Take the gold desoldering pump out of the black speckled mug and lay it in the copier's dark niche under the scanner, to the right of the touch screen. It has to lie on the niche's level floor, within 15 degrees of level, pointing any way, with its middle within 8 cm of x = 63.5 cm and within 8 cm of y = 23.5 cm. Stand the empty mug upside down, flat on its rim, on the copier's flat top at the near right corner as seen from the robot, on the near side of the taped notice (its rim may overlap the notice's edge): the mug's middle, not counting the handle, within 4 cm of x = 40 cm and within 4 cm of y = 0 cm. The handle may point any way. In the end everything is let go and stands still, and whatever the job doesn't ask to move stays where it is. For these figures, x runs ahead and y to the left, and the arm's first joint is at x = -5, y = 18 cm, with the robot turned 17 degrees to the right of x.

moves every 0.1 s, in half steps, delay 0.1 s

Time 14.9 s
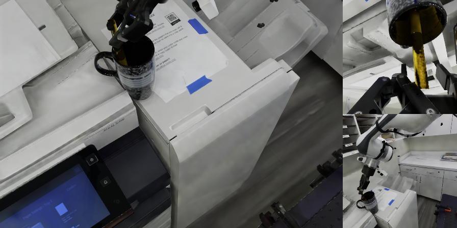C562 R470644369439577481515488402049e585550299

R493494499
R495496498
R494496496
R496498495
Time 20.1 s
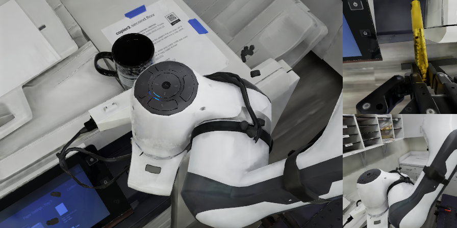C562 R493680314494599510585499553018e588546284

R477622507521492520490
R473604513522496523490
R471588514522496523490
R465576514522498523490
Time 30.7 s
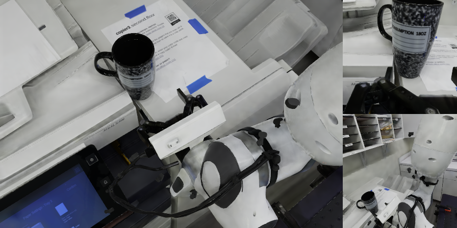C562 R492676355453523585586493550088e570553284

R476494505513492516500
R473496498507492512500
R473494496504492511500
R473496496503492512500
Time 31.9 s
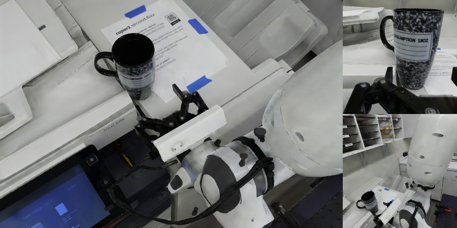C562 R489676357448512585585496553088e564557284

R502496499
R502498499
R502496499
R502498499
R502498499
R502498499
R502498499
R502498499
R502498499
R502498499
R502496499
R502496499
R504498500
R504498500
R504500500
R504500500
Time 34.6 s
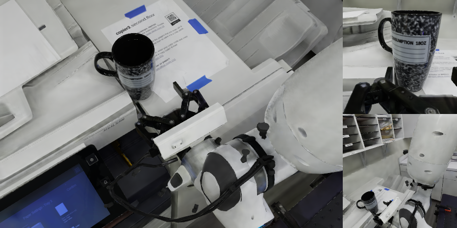C562 R489675359449512585585496552088e564556285

R463514543
R465520538
R467524535
R470524532
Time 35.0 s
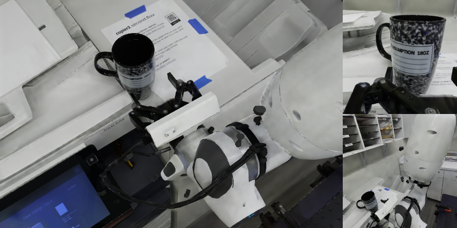C562 R486673363449511585586497551088e564557287

R471524529
R475522523
R475522523
R475522523
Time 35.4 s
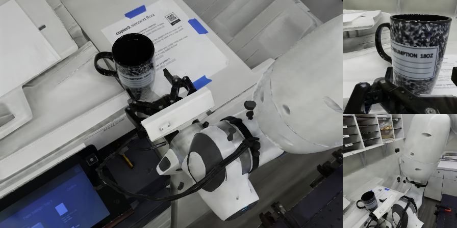C562 R484674366449511585586497551088e562558288

R475520525
R478520522
R481520518
R484520513
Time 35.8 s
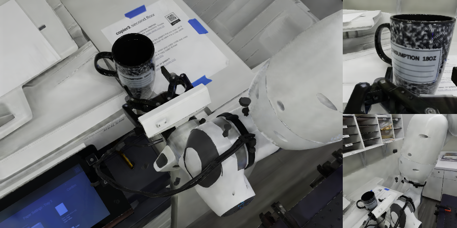C562 R482674368449511585586497551088e561559288

R485520510
R488516507
R491512504
R494506500
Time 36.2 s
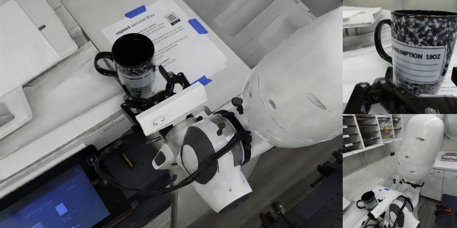C562 R481676369449512585585496552088e560560289

R497502497
R499498496
R500496496
R503496497
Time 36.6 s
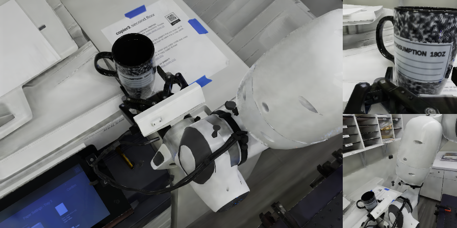C562 R480677370448512585585495552088e558561289

R504498499
R504498500
R504498500
R504498499
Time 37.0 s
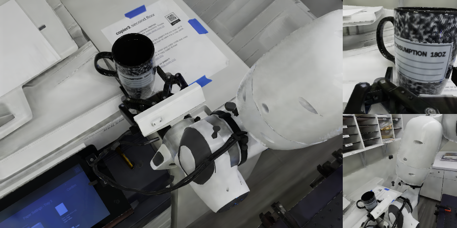C562 R480677370448512585585496552088e558561289

R504498499
R504498499
R504498499
R504498499
R504498499
R502498499
R502496499
R502496499
R502496499
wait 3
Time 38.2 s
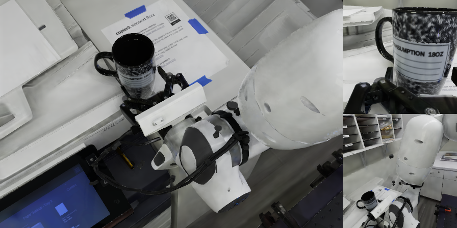C562 R481677369448512585585496552088e559561289

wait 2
R495500504
R493502509
R489502515
R487502520
R487504520
R485506521
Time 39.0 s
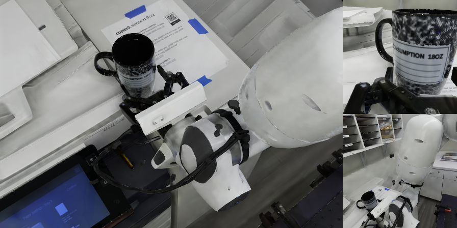C562 R480676370448512585585496553088e559561289

R483510522
R482512520
R481514523
R480516525
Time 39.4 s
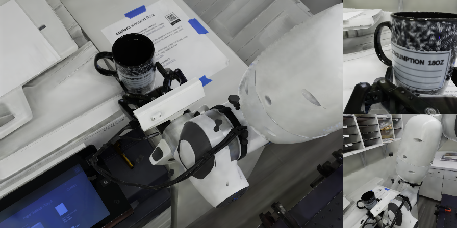C562 R480675372448512585585497553088e559561289

R483516522
R483518517
R486518514
R487518512
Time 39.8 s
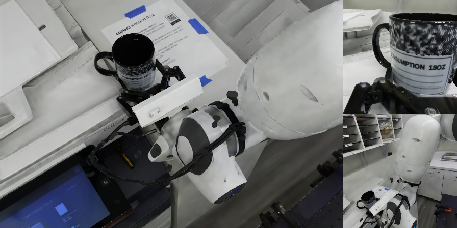C562 R479675373448512585585497552088e559561290

R487518512
R487516510
R488514509
R492512507
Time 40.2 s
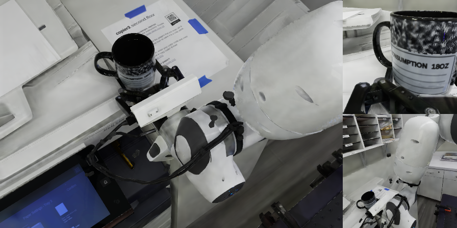C562 R478676374448512585585497552088e558562290

R495506504
hold
hold
R502496499
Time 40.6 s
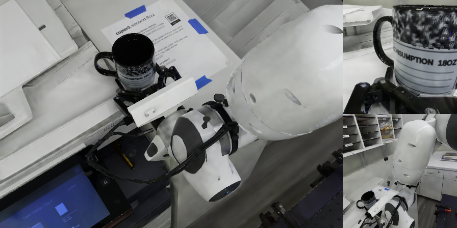C562 R477678375448512585585496552088e556563291

R504496499
R504496499
R504496499
R504496499
R504496499
R504496499
R504496499
R503496497500500500460
R503496497500500500460
R503498497500500500460
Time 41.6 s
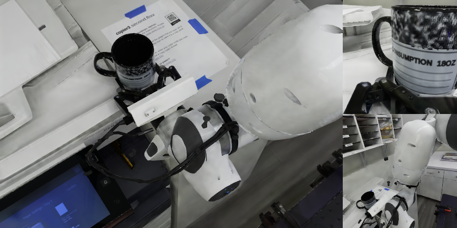C562 R477678375448512585585496552085e556563291

R503498497500500500460
R503498497500500500460
R503498497500500500460
R501498497
